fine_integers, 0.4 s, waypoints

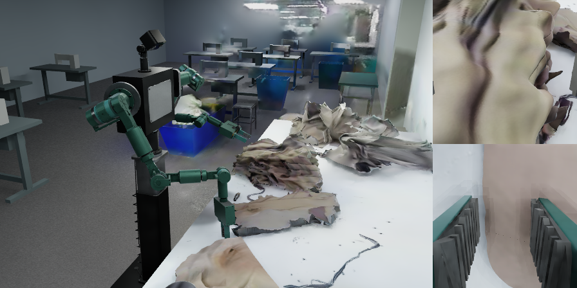R 478 -267 30, 12 -13 -98, 63 -75 18, 28. L 362 459 248, 93 -1 -37, 0 -100 3, 80. Camera 949 -1676 1015, -32 88 -34, 94 34 0
47777,-26670,2984,27924,10197,964,2804,36202,45943,24809,25784,224,17535,8000

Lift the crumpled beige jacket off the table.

47821,-26630,2734,27920,10201,986,2685,36313,46121,25059,25754,218,17564,8000
